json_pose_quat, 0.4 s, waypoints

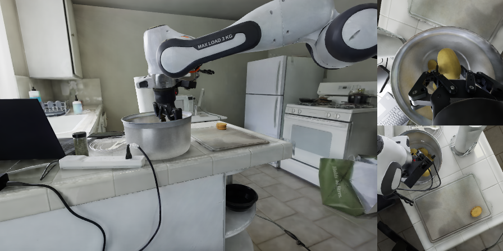R 763 222 80, 14 -23 -96, -98 7 -17, 68. Camera 219 692 243, 67 -71 -21, -73 -68 -3
{"arm": {"position": [0.763, 0.222, 0.080], "rotation": [0.025, 0.667, -0.732, 0.136], "gripper": 0.068}}

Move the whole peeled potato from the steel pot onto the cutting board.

{"arm": {"position": [0.766, 0.217, 0.181], "rotation": [-0.021, 0.661, -0.733, 0.158], "gripper": 0.039}}
